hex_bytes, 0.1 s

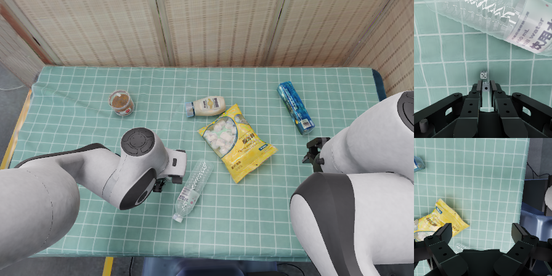R 220 550 117, 0 100 1, 3 1 -100, 85. L -153 810 190, -1 100 1, -8 1 -100, 11. Camera 860, -1 93 37, 100 2 0

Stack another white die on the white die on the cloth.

800800800800800800002800800800800800800FE9
